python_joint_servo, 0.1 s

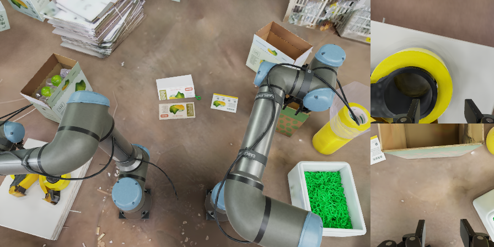R joints -110 -73 -97 -100 91 9, 298 -445 386, 2 0 -100, -49 -87 -1, 45. L joints -5 -100 -105 -66 91 -5, 176 710 162, 0 0 -100, 100 -1 0, 54. Camera -231 -43 1269, 46 1 -89, 1 -100 -1
right.servo_j([-1.915, -1.280, -1.693, -1.749, 1.594, 0.157])
right.gripper.move(0.045)
left.servo_j([-0.090, -1.747, -1.840, -1.150, 1.584, -0.079])
left.gripper.move(0.054)

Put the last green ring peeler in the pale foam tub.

right.servo_j([-1.735, -1.463, -1.715, -1.553, 1.588, 0.062])
right.gripper.move(0.046)
